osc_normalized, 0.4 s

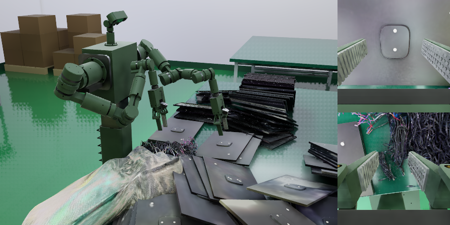R 316 -48 153, 20 -3 -98, -14 -99 0, 47. L 623 114 99, 26 -1 -96, -12 -99 -2, 82. Camera 944 -1676 871, -32 88 -34, 94 34 0

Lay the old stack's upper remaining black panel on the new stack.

[0.000, 0.000, 0.000, 0.000, 0.000, 0.000, -0.17, 0.015, -0.007, -0.147, -0.008, -0.012, -0.001, -1.00]
